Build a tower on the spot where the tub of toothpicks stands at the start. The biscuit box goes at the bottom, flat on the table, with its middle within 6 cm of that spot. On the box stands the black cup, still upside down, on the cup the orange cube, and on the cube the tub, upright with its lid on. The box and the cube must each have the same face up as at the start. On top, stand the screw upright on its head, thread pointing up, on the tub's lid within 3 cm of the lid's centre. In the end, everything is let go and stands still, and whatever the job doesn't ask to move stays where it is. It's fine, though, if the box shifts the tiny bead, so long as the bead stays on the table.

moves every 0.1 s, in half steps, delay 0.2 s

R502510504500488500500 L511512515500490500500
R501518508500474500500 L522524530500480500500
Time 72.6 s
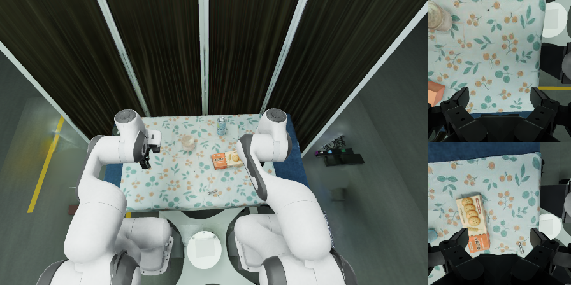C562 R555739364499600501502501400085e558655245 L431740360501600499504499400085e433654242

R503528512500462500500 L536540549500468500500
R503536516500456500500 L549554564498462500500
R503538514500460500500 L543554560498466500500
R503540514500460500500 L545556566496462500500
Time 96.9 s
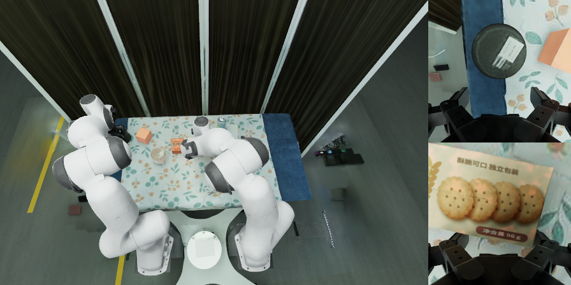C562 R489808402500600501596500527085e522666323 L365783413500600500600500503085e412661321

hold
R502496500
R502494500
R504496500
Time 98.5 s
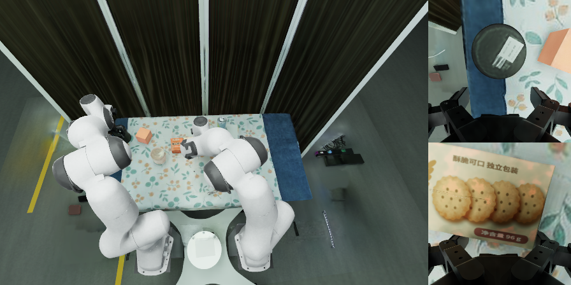C562 R489809403500600500596499526085e521667324 L365783413500600500600500503085e412661321

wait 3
L500516506
L499534510
L499550518
L496566524
L493562536
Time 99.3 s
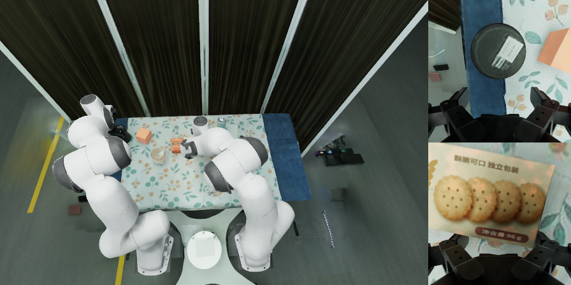C562 R489809402500600500596500527085e522667324 L366784413501600500600499503085e412662322

L490554545
L488538553
L487524557
L490516547
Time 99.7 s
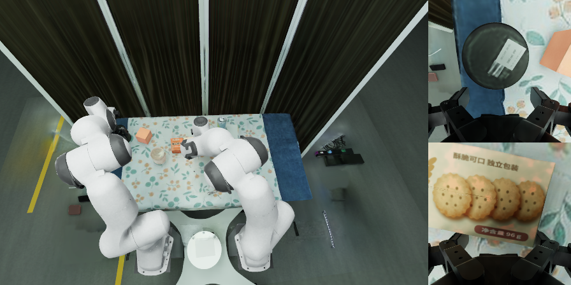C562 R489809402500600500596500526085e522667324 L366790414502600498600498503085e410665326

L493512544
L495512540
L495512538
L498512530
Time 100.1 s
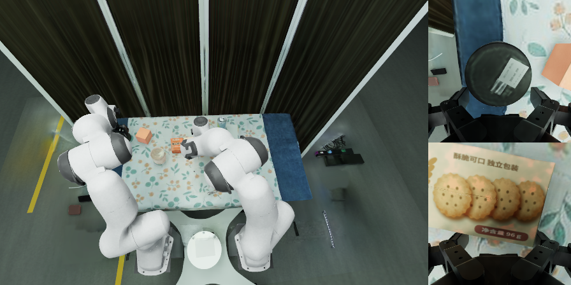C562 R489809402500600500596500526085e522667324 L365792420501600500600499502085e409668329

L498514526
L500512526
L500512528
L500512530
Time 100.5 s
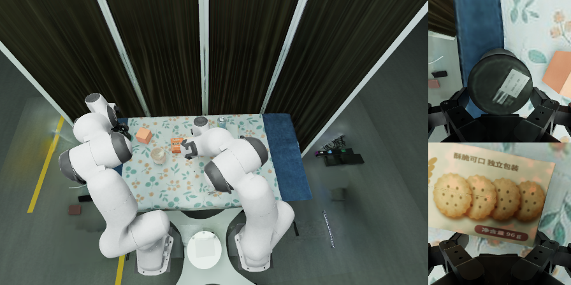C562 R489809402500600500596500527085e522667324 L365792423501600501600499502085e409670331

L500512524
L500512520
L501512514498494502500
L501512512498494502500
